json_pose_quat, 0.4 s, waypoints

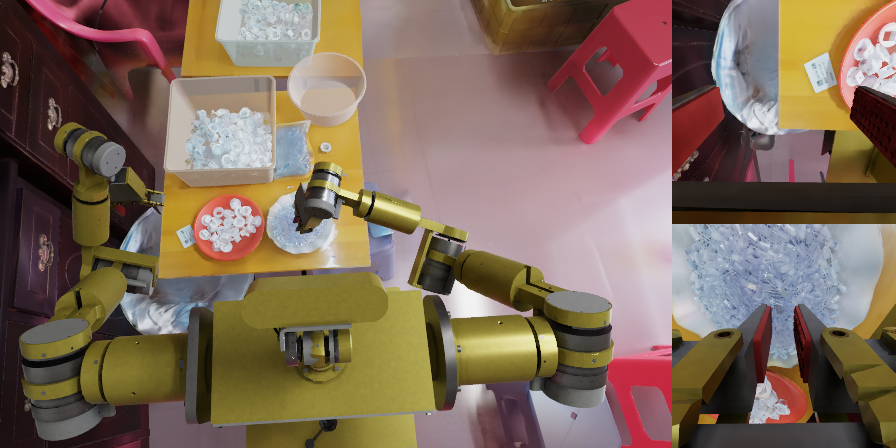R 386 57 69, 2 24 -97, -97 -23 -8, 16. L 402 446 182, -3 2 -100, 2 -100 -2, 83. Camera -41 -17 1286, 33 -2 -94, -6 -100 0
{"right": {"position": [0.386, 0.057, 0.069], "rotation": [0.102, -0.781, 0.612, 0.065], "gripper": 0.016}, "left": {"position": [0.402, 0.446, 0.182], "rotation": [0.009, -1.000, -0.010, 0.013], "gripper": 0.083}}

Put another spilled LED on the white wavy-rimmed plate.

{"right": {"position": [0.372, 0.040, 0.122], "rotation": [0.101, -0.781, 0.613, 0.066], "gripper": 0.018}, "left": {"position": [0.403, 0.446, 0.184]}}
